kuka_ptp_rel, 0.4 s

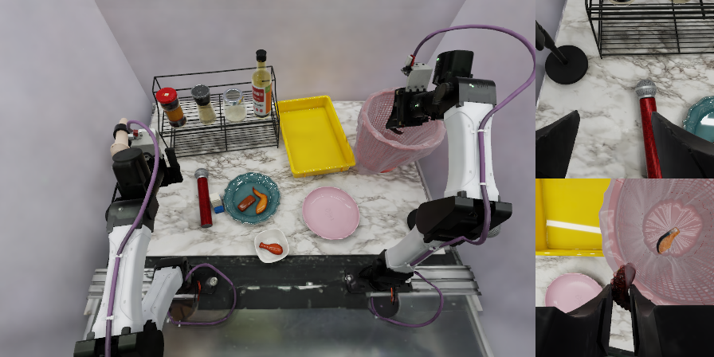R joints -9 98 115 -71 -16 -13, 390 -326 293, 61 19 -77, 19 -98 -9, 19. L joints 7 46 47 -27 0 0, 285 343 230, 89 11 -44, 13 -99 0, 72. Camera -113 44 852, 49 -1 -87, -1 -100 0

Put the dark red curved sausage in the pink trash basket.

R: PTP_REL {A1 -0.81, A2 6.48, A3 5.35, A4 3.36, A5 4.95, A6 9.63}
R: GRIP(0.0)
L: GRIP(73.1)
